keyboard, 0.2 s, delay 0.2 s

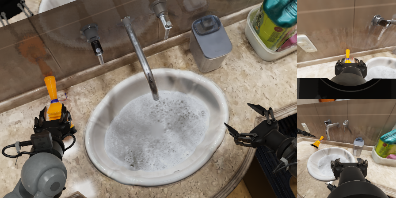R 249 998 252, -51 57 64, 78 -1 63, 89. L -269 1008 275, -16 65 74, 98 2 19, 49. Camera 1178, 0 96 29, 100 0 0

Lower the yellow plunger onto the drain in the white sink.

L> a4 f5 w8 k3 z4
